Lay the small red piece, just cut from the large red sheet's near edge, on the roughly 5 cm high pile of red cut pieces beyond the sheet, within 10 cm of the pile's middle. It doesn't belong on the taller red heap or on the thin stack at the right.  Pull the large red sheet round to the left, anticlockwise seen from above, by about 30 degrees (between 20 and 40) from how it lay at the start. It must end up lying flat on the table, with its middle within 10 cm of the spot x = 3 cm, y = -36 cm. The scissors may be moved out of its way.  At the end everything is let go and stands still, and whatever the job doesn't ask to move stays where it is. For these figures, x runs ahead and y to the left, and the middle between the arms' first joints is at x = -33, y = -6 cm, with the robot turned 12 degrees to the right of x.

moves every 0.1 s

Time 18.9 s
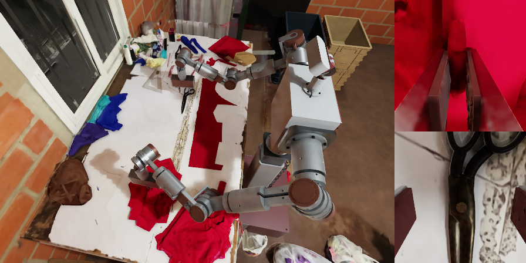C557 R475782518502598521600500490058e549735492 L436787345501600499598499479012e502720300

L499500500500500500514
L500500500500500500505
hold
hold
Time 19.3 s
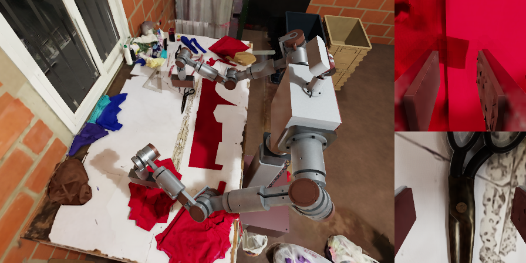C557 R475782518502598521600500490058e549735492 L435786345500600500598500479022e502720300

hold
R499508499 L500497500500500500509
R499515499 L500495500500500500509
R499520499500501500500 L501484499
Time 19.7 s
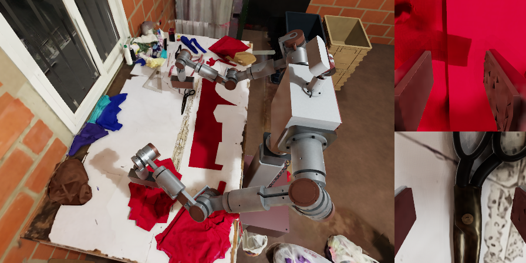C557 R474786518502598521599500490058e550736492 L436785345500600500598500479030e502720299

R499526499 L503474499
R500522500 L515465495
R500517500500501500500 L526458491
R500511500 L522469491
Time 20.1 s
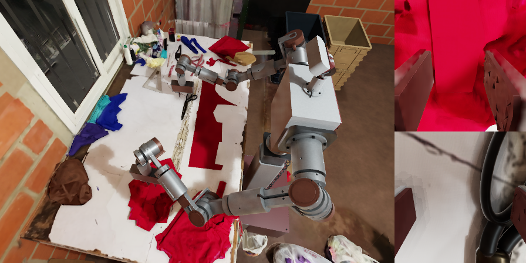C557 R474794518502598521599500489058e551738492 L442769343499600500598500479030e501720295

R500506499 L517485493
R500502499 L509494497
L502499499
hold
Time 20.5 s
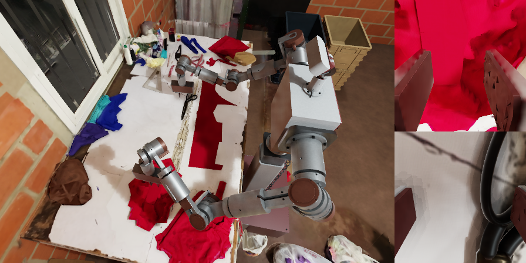C557 R474794518502598521599500489058e551738492 L446766342500600500598500479030e502721293

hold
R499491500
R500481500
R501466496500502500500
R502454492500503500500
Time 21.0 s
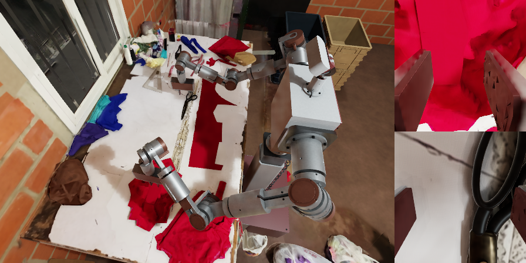C557 R475785517503598520599500486058e550736491 L446766342500600500598500479030e502721293

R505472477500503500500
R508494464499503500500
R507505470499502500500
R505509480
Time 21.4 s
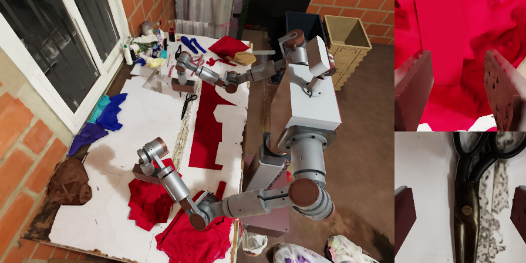C557 R478781505504598519598500482058e550736485 L446766342500600500598500479030e502721293

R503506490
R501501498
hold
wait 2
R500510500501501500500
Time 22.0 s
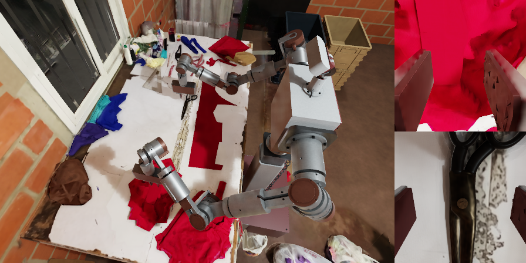C557 R478783504503598520598500482058e551737484 L446766342500600500598500479030e502721293

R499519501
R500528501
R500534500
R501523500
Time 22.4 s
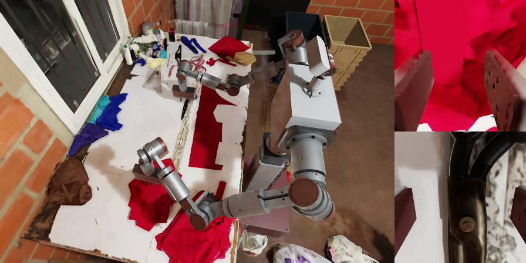C557 R478794504504598521598500482058e553740484 L446766342500600500598500479030e502721293

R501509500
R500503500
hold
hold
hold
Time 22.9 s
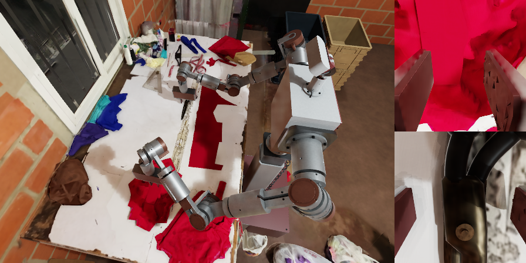C557 R478796504504598521598500482058e554741484 L446766342500600500598500479030e502721293

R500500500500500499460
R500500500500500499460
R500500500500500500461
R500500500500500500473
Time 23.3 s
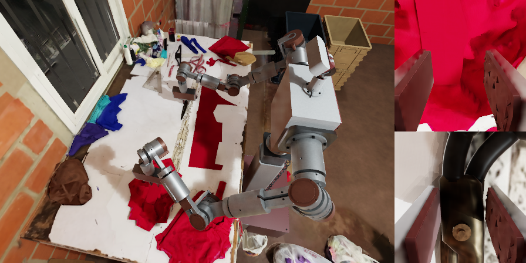C557 R478796504505598521598499482027e554740484 L446766342500600500598500479030e502721293

R500500500500500500474
R500500500500500500474
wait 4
R500496500
R499492500
R495485497500496500490
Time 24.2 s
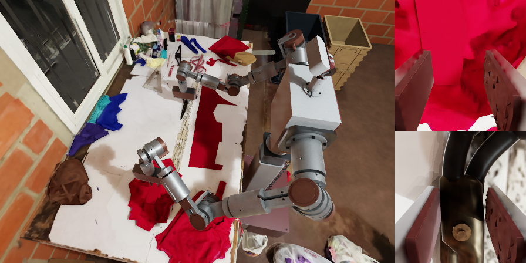C557 R478794504504598521598499482027e553739484 L446766342500600500598500479030e502721293

R491478494500492500490
R483480488500485500490
R475484483500479500490
R471490480500477500490
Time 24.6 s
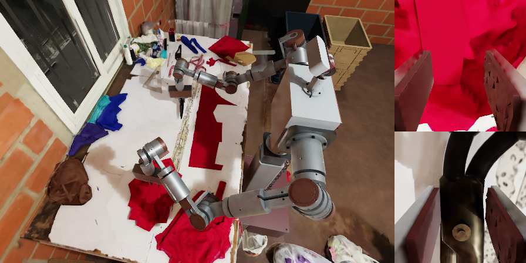C557 R470786499500598521600499508027e548734483 L446766342500600500598500479030e502721293

R470496479500477501490
R469499478500478501490
R469501478500477500490
R473510481500477500490
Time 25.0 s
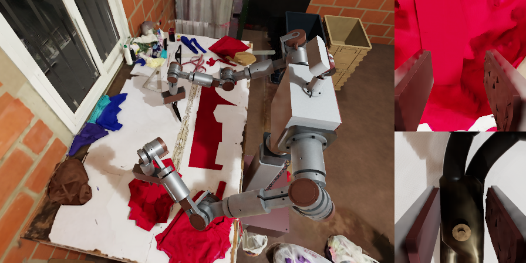C557 R457787490492598519590499543027e543726482 L446766342500600500598500479030e502721293

R476518483500478500490
R485519489500488500490
R493517495
R497511498
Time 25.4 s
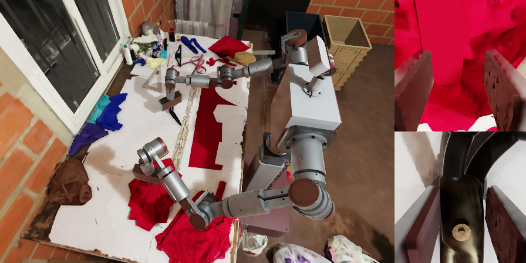C557 R451795486489598518583499556026e541722481 L446766342500600500598500479030e502721293

R498505499
R499502500
hold
hold
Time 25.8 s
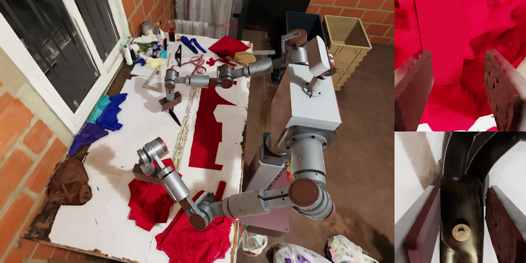C557 R450796486489598518583499556026e540721481 L446766342500600500598500479030e502721293

hold
R500500500500500500514
R500500500500500500509
hold
hold
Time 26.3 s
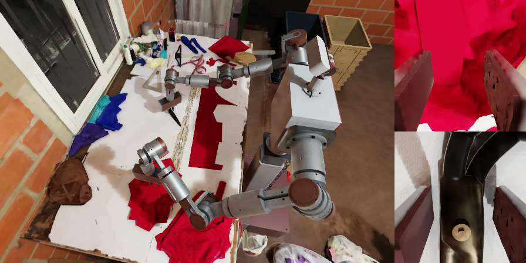C557 R450796486489598518583499556036e540721481 L446766342500600500598500479030e502721293

hold
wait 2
R500499500500500500507
R500498500500500500507
R501491500
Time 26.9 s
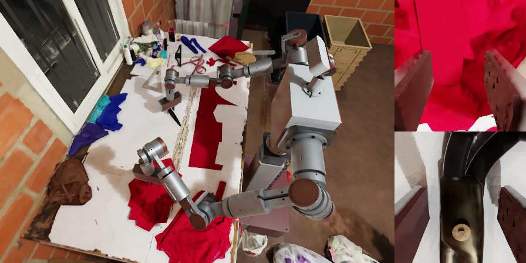C557 R450795486489598518583499556042e540721481 L446766342500600500598500479030e502721293

R502484501
R507472504500502500500
R513463506499504500500
R527471514497510499500
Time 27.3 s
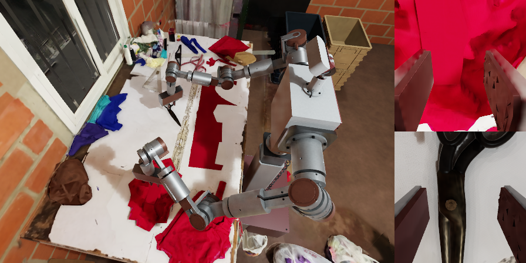C557 R455782487489598517586500552042e542725482 L446766342500600500598500479030e502721293

R540480521495516499500
R546492524495518499500
R548500525495518498500
R549504525494518498500
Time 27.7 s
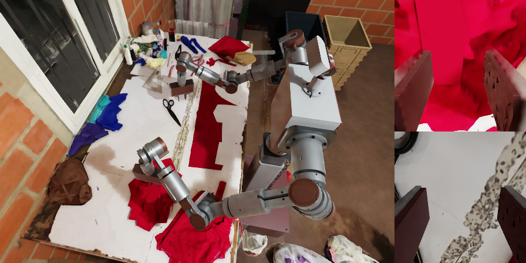C557 R474778497495599511596502527042e551737486 L446766342500600500598500479030e502721293

R548504525495518499500
R548506524495518498500
R548507524494518498500
R542508522495515499496
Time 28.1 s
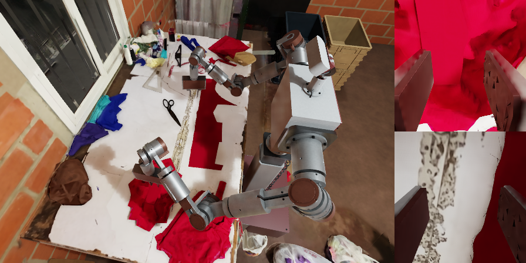C557 R494780508499600504600501500041e561748490 L446766342500600500598500479030e502721293

R536508519497513499500
R526505513498509499500
R517503509498506499500
R508502504499503500500
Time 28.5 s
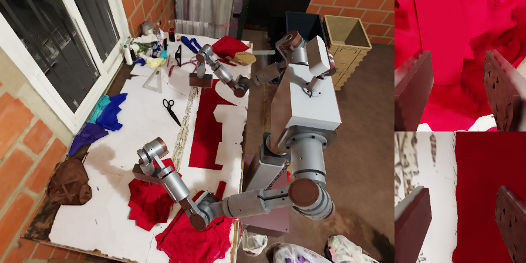C557 R504782513500600501599500488039e567752492 L446766342500600500598500479030e502721293

R502501501
hold
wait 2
R500508500
R500517500
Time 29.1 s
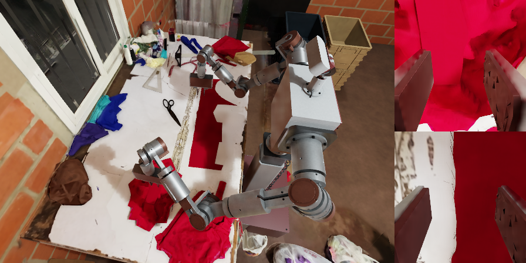C557 R504784514500600501599500487039e568754492 L446766342500600500598500479030e502721293

R500527500499500499500
R500533499
R500524499
R500513500
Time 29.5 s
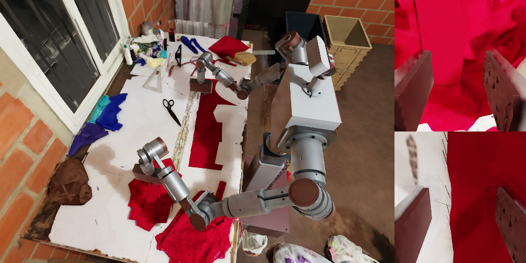C557 R504795514501600500599499487039e572756491 L446766342500600500598500479030e502721293

R500506500
hold
hold
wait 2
R500502500
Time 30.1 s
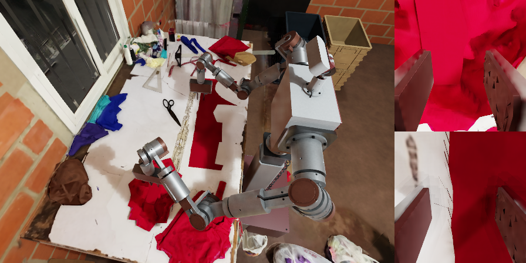C557 R504796514501600500599499487039e572756491 L446766342500600500598500479030e502721293

R500503500
R500502500
R500502500
R500502500
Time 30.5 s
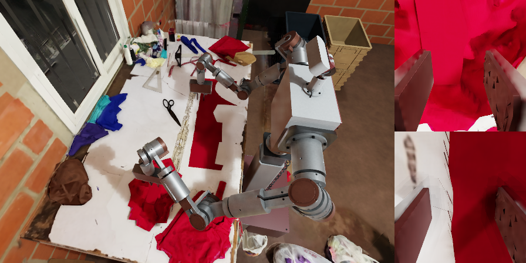C557 R504797514501600500599499487039e573757491 L446766342500600500598500479030e502721293

R501502500
R500503500
R500503500
R500502500
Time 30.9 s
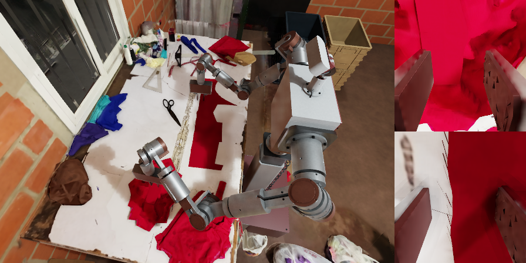C557 R504798514501600500599499487039e573757491 L446766342500600500598500479030e502721293

R500500500
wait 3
R500501500500500500461
R500501500500500500461
R501500500500500500481
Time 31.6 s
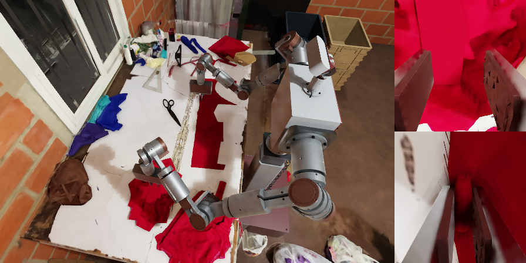C557 R504798514501600500599499487009e573757491 L446766342500600500598500479030e502721293

R500498500500500500491
R500500500500500500491
R500500500500500500492
hold
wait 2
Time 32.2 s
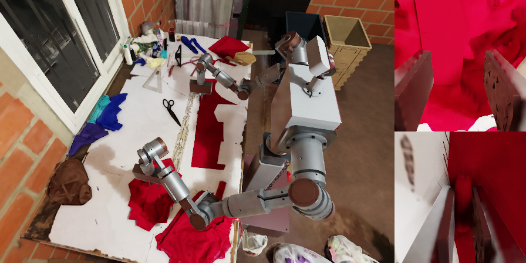C557 R504798514501600500599499487009e573757491 L446766342500600500598500479030e502721293

hold
hold
hold
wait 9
R497497499
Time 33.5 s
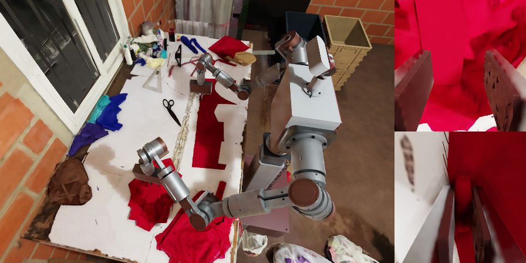C557 R504798514501600500599499487009e573757491 L446766342500600500598500479030e502721293

R495494498500498500492
R488496495500495500492
R481499492500494500492
R475500489500492500492
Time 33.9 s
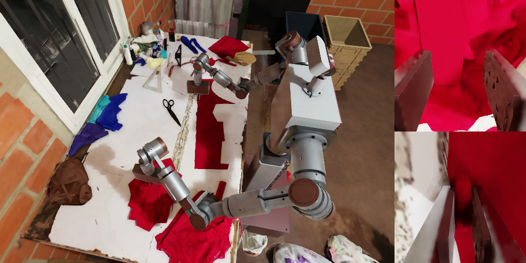C557 R498797511501600500600499495009e568754491 L446766342500600500598500479030e502721293

R471499487500490500492
R470498486500490500492
R470499486500491500492
R471499485500491501492
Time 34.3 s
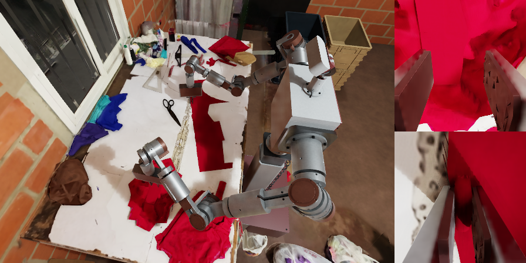C557 R486797505502600500600498509009e560747490 L446766342500600500598500479030e502721293

R471498485500490501492
R472499484500490500492
R472499484500490500492
R475498485500491500492
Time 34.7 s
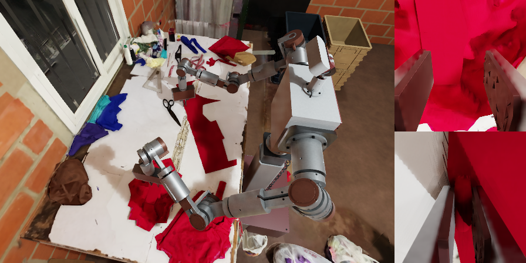C557 R474797498501600500597498525009e552739489 L446766342500600500598500479030e502721293

R479498486500492500492
R485500490500494500492
R489499494500496501492
R494499497
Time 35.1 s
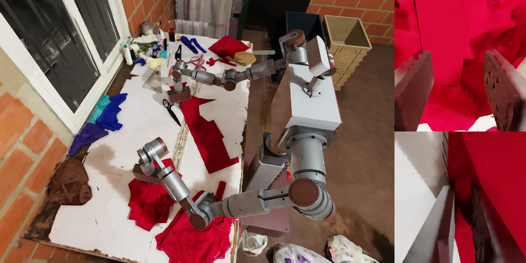C557 R468797495501600500595499532009e548733489 L446766342500600500598500479030e502721293

R499499499
hold
hold
R500500499500500500514
R500500499500500500509
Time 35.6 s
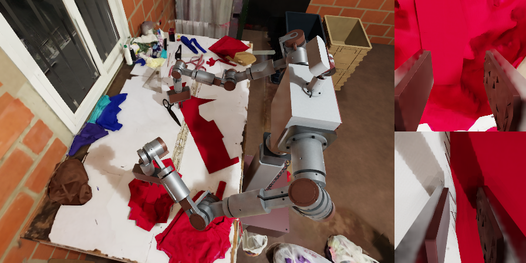C557 R468797494501600500594499533017e548733488 L446766342500600500598500479030e502721293

R500500500
hold
hold
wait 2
R500498500500500499507
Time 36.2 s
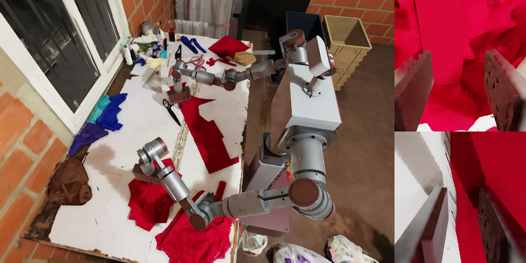C557 R468796494501600500594499533020e547733488 L446766342500600500598500479030e502721293

R500495500500500500507
R501484501
R503474502
R514465509
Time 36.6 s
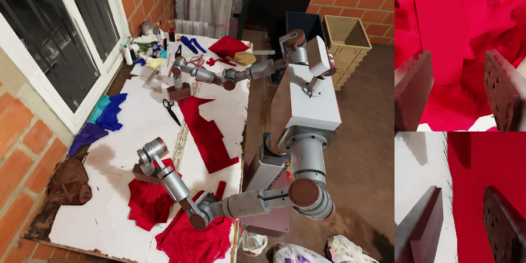C557 R469788495501600500594499533024e547733489 L446766342500600500598500479030e502721293

R524459516
R521471514
R516484511
R508493506
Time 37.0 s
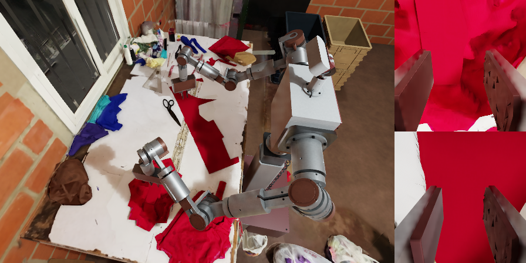C557 R477776500500600500594500533024e549735491 L446766342500600500598500479030e502721293

R502499501
hold
hold
hold
